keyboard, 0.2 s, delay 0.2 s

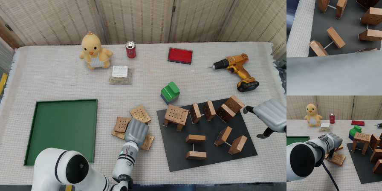R 385 704 202, -34 94 -10, -29 0 96, 82, tips -23 77 140, -28 147 150, -37 81 95, -41 87 70, -53 92 57. L -42 850 188, 1 100 0, 39 0 92, 84, tips 0 75 139, 12 149 148, 23 82 97, 37 84 82, 59 86 88. Camera 902, -2 91 41, 100 2 0

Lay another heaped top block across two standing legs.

R> z5 L> f10 z6
